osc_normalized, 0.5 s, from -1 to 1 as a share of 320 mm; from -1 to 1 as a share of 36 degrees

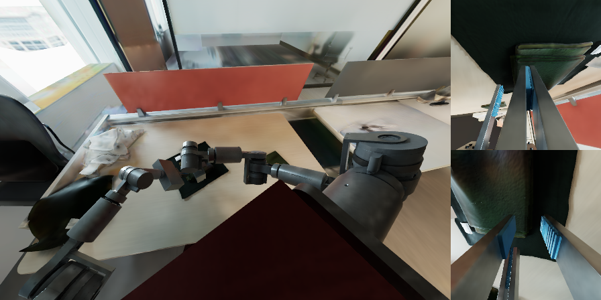R 425 -108 71, 22 -1 -97, -97 5 -23, 33. L 452 -52 71, 17 -54 -83, 98 5 17, 0. Base. Head -34 50. Camera 46 -43 694, 53 -36 -77, -56 -83 0

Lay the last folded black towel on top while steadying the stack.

[-0.030, -0.051, 0.073, 0.007, 0.081, 0.046, 0.08, 0.000, 0.000, 0.000, 0.000, 0.000, 0.000, 1.00, 0.000, 0.000, 0.000, 0.000, 0.000]
